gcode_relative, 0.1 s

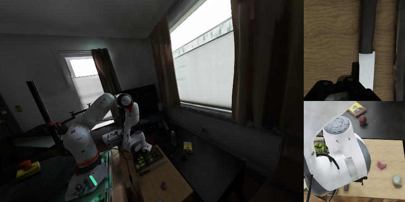R 367 78 125, 2 1 -100, 6 100 1, 55. Camera 255 -620 885, 37 90 -22, 89 -41 -18

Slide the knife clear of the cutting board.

G91 G1 X-4.9 Y17.9 Z21.1 A-0.1 B0.0 C0.5 S85.2
